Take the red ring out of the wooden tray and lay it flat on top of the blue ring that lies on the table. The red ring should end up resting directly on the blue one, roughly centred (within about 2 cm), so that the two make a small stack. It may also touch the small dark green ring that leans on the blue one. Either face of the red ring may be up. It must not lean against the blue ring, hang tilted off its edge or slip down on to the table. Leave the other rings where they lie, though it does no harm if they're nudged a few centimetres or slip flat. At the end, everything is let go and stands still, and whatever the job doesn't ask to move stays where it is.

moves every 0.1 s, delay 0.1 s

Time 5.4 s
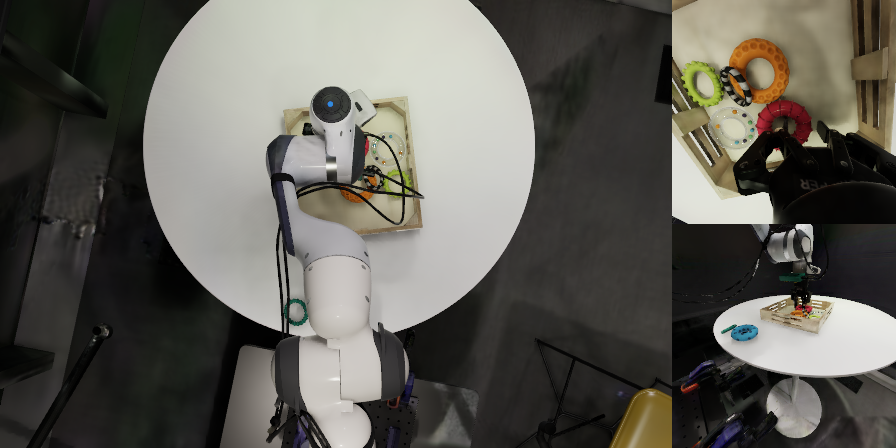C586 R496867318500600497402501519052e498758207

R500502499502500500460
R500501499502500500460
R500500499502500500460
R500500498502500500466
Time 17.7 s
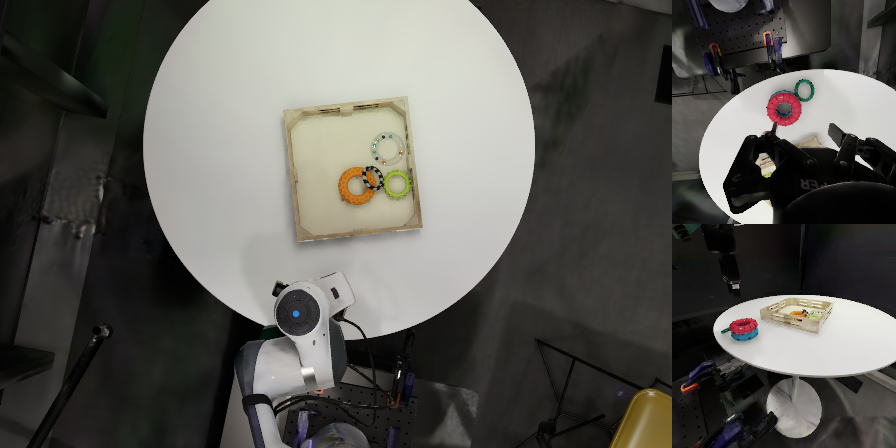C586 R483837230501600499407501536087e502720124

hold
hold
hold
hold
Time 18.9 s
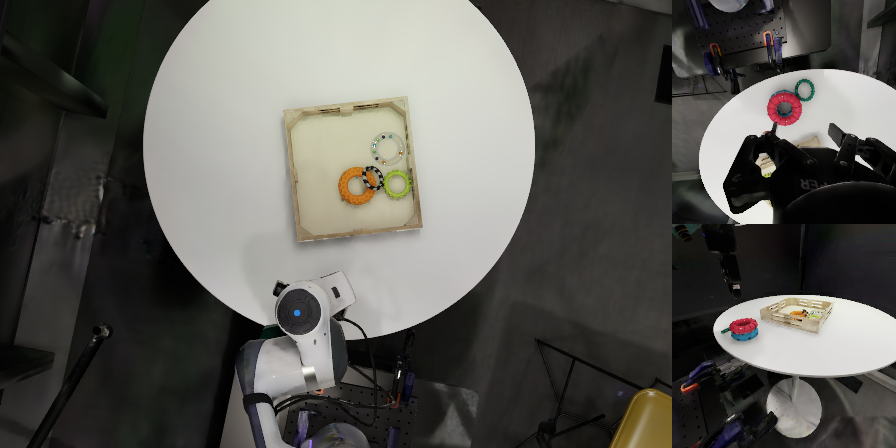C586 R483837230500600499407501536087e502720124

done
